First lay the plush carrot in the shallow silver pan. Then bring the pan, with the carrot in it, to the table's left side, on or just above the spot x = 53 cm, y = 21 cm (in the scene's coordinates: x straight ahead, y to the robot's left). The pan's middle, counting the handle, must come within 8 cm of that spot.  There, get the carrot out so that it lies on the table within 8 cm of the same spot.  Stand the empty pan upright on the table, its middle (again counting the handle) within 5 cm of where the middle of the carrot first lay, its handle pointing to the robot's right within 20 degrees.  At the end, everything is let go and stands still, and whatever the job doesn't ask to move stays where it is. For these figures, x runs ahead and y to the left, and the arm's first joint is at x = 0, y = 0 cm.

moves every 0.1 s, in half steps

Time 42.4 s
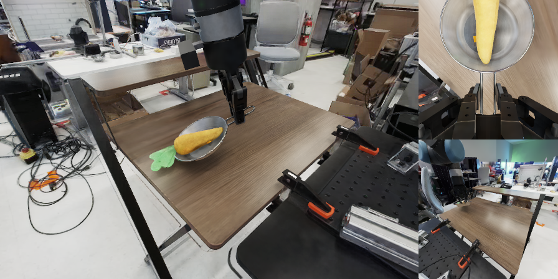C535 R517555355534594504484501599022

R478394495523496382490
R478412495521496385490
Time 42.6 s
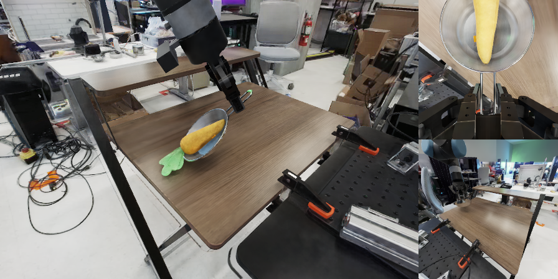C535 R516548355556582508484501599022

R483438496520496397490
R485458497517496410490
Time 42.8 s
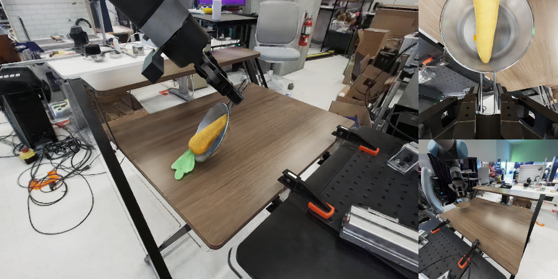C535 R515544355573567511484501599022

R489474498512498436490
R494486499507498459490
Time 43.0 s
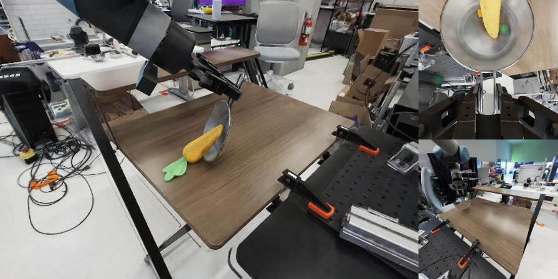C535 R514543355583555514484500599022

R496494499503498477490
R500498500502500489490
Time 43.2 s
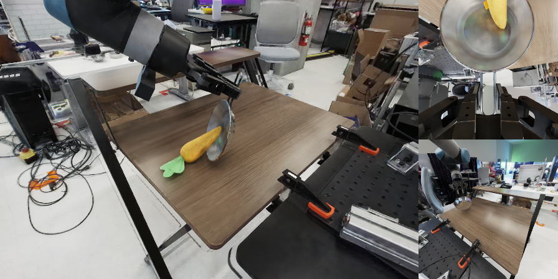C535 R514542355585550515483500599022

hold
hold
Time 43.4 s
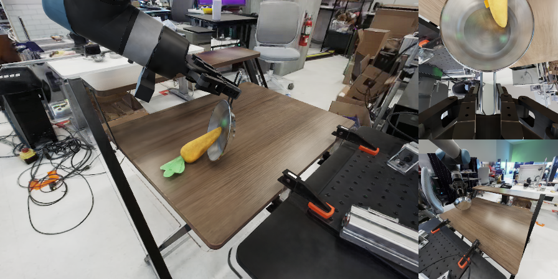C535 R514542355586549515483500599022

hold
hold
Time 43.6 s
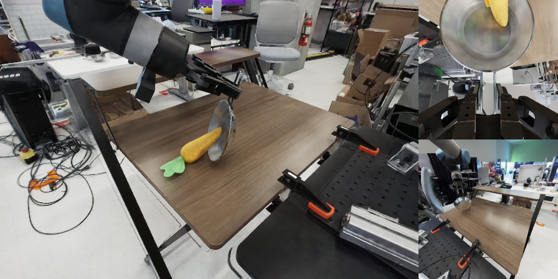C535 R514542355586548515483500599022

hold
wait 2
R521498503499500504490
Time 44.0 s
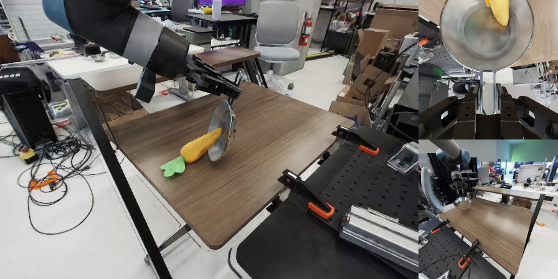C535 R514542355586548515483500599022

R544494506498500509490
R591492523496496519490
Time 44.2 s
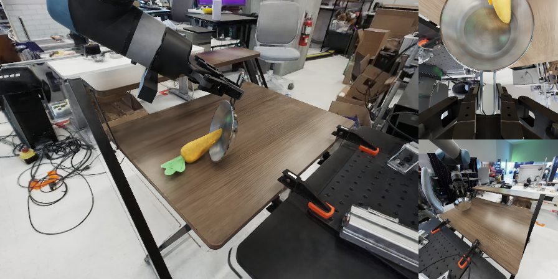C535 R516542355586550514483500599022

R631490536494494530490
R659498561491486541490
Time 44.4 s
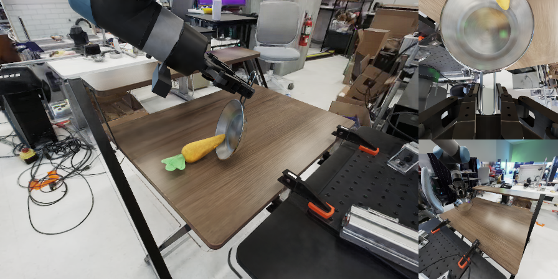C535 R523542357583554515482501598022

R675506577491480549490
R679518595488474556490
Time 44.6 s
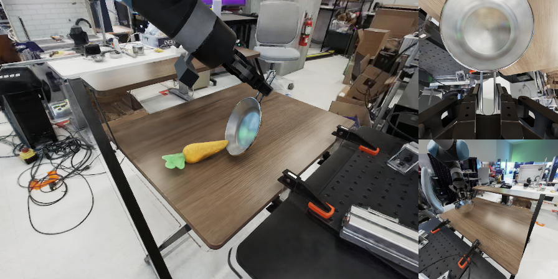C535 R530542360578560515480501598022

R680526607485468561490
R676532616483464561490
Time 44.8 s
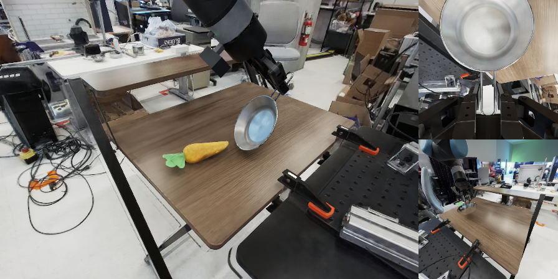C535 R541544366569570517475501597022

R673538621481462562490
R669540624479462562490
